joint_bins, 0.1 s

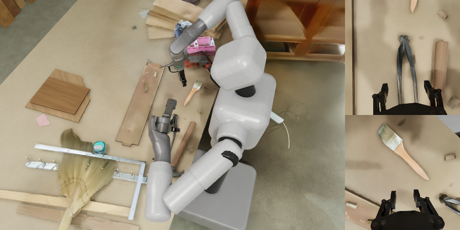R joints 119 49 -127 -115 -21 -68 55, 308 -230 124, -8 -15 -99, -63 77 -6, 36. L joints -64 55 79 -128 -53 59 -23, 285 38 77, 6 -50 -87, -99 -12 0, 72. Camera 46 644 1210, 19 -51 -84, -94 -34 0

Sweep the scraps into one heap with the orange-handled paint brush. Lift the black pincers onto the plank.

137 115 116 127 98 128 92 126 129 128 128 128 128 128 129 255
